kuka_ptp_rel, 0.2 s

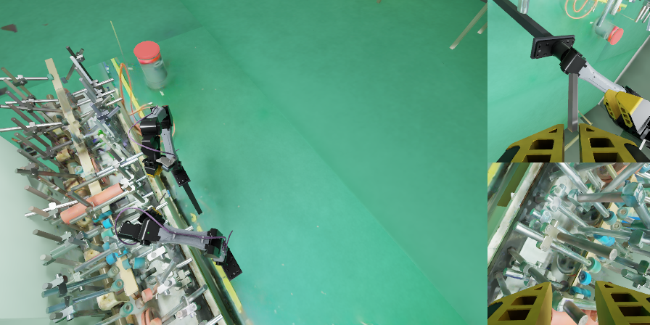R joints 65 53 85 -85 9 -67, 102 -160 1217, 40 47 -79, 64 47 61, 26. L joints -38 91 107 -83 46 -62, 175 18 1232, -24 -74 -63, 33 -67 66, 6. Camera 8 502 2270, -25 -41 -88, -85 53 0

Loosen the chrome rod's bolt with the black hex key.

R: PTP_REL {A1 4.41, A2 0.16, A3 0.04, A4 -0.21, A5 1.51, A6 -1.46}
R: GRIP(25.9)
L: PTP_REL {A1 -4.74, A2 -0.94, A3 -2.48, A4 1.50, A5 -0.50, A6 -4.14}
L: GRIP(0.0)
